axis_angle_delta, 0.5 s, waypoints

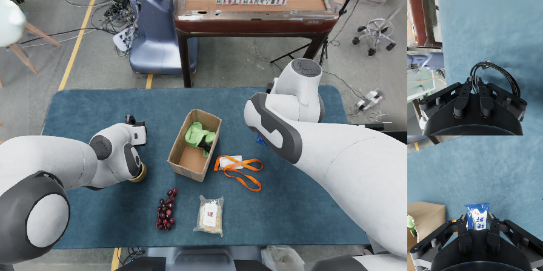R 593 -247 166, 0 1 -100, -17 -99 -1, 50. L 630 289 50, 58 3 -81, -81 -5 -58, 9. Camera 250 -20 880, 39 1 -92, 3 -100 0

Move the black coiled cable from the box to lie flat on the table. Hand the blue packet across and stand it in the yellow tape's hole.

right position: 0.0 0.0 0.0; gripper: 5.0
left position: 0.2 -0.1 -1.5; rotation: -0.21 -0.89 -0.41 0.2; gripper: 0.0
